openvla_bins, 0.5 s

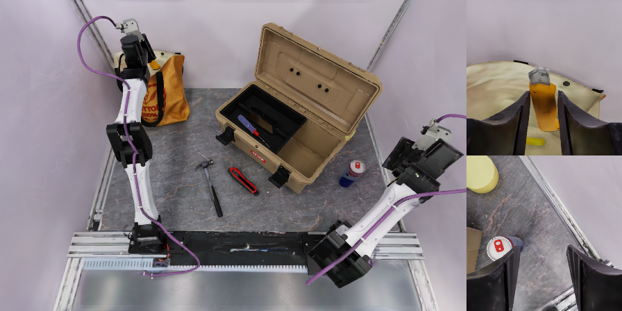R 509 23 778, 44 -32 84, 85 46 -27, 56. L -352 -423 1017, -19 -77 61, 96 -26 -3, 28. Camera 954, -3 -49 -87

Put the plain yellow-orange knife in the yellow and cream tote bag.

128 128 128 128 128 128 176 128 132 140 123 129 128 55
